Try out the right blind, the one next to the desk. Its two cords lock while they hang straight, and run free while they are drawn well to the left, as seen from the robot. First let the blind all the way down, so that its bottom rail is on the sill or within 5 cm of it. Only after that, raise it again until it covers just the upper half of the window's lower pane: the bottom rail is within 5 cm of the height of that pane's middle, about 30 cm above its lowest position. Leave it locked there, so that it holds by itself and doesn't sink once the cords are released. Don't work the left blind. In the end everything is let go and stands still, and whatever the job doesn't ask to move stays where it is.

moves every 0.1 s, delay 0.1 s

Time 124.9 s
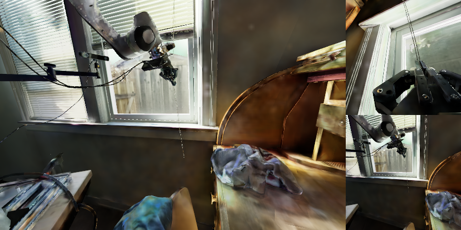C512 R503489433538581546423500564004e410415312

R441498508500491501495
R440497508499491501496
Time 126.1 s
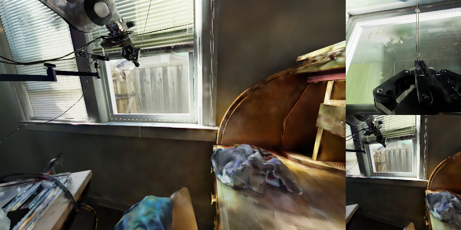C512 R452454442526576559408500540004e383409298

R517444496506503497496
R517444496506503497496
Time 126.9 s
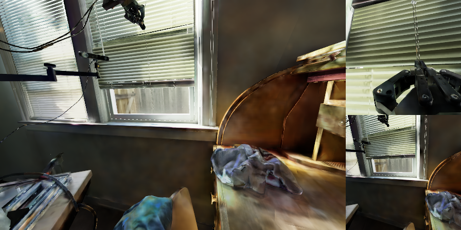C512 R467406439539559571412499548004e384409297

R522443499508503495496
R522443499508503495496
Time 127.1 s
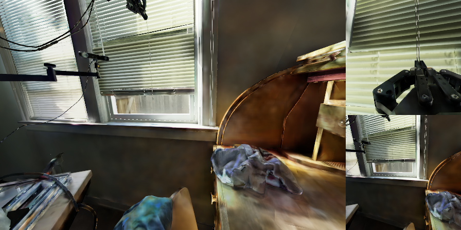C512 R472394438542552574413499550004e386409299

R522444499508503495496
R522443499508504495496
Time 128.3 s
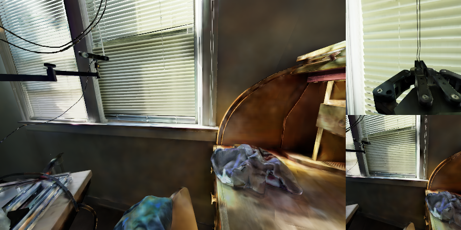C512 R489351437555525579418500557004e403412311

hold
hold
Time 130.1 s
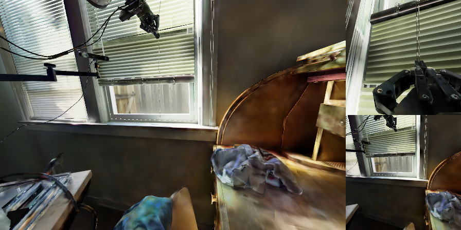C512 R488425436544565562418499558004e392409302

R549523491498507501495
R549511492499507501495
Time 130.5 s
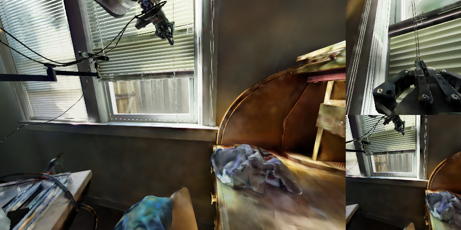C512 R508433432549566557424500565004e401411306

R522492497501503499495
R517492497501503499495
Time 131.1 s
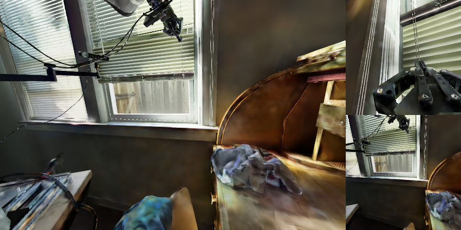C512 R517430431552565555427500569004e406413308

hold
hold
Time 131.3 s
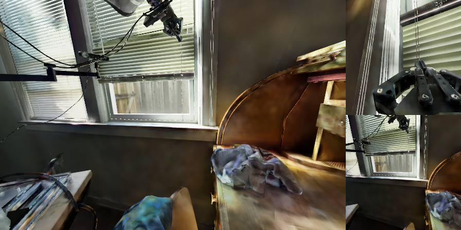C512 R517430431552565555427500569004e406413308

R500500499500500500527
R499500498500500500527
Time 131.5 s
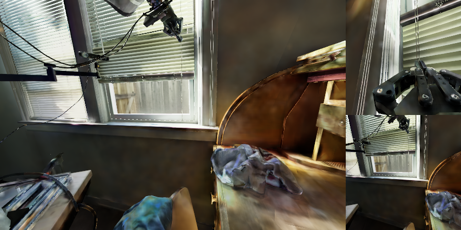C512 R517430431552565555427500569005e406413308

R496499495500500500540
R492498492500500500533
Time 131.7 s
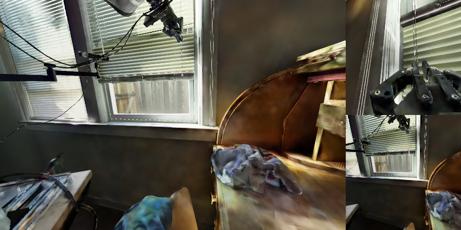C512 R517430430552565555428500569020e406412308

R486498486500499500540
R481498481500499500533
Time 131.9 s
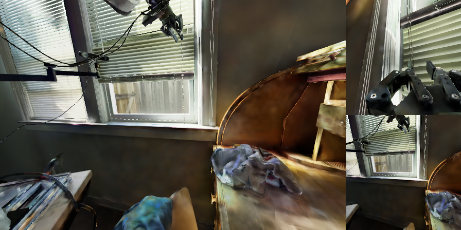C512 R515430428552566554428500569037e403412307

R477497476501500500540
R475497474501500500533
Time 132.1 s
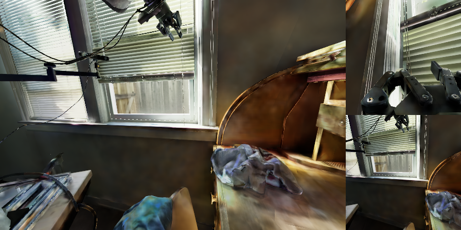C512 R511430424552566555428500569055e398410303

R477498476500499500528
R480498479500499500520
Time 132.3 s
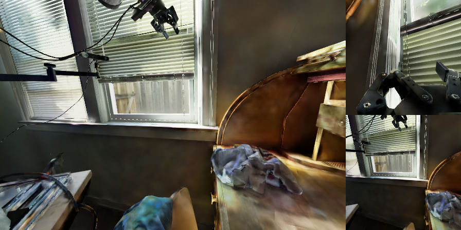C512 R506429418552566555428500569072e391409299

R485499486500499500511
R489499490
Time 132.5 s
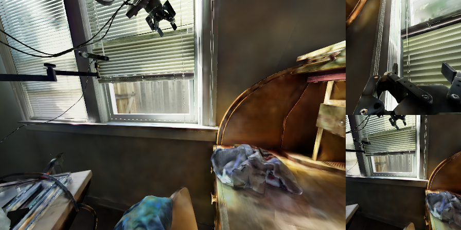C512 R502429414552566555427500569087e387409297

R496499496
hold
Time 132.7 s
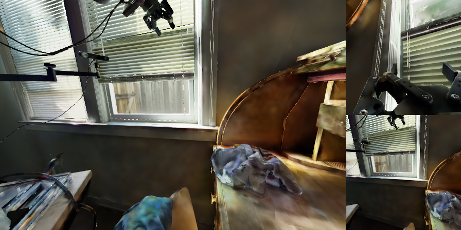C512 R500429413552566555427500569088e384409295

hold
hold
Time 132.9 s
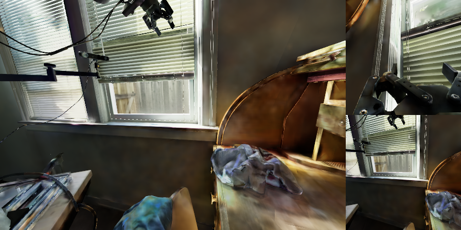C512 R500429412552566555427500569088e384409295

hold
hold
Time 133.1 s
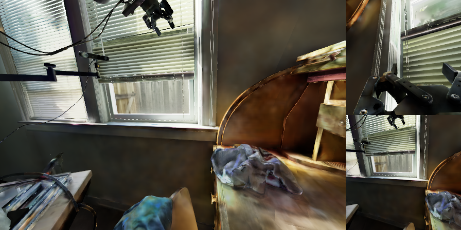C512 R500429412552566555427500569088e384409295

hold
hold
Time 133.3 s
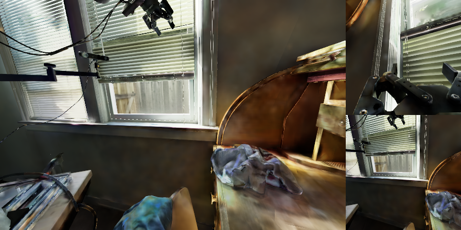C512 R500429413552566555427500568088e384409295

hold
hold
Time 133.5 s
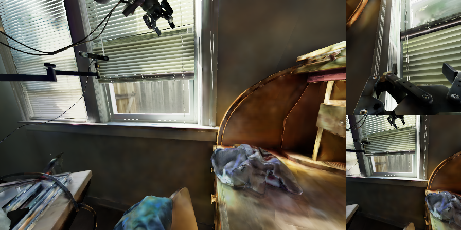C512 R500428413552566555427500568088e384409295

hold
hold
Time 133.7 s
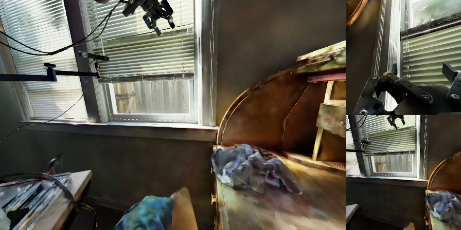C512 R500428413552566555427500568088e384409295

hold
hold
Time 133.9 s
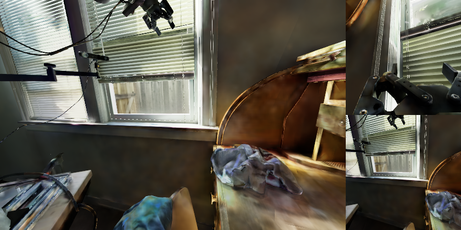C512 R500428413552566555427500568088e384409295

hold
hold
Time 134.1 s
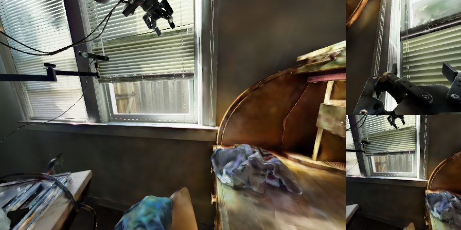C512 R500428413552566555427500568088e384409295

hold
hold
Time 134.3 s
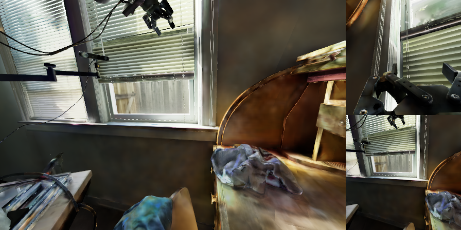C512 R500428413552566555427500568088e384409295

done
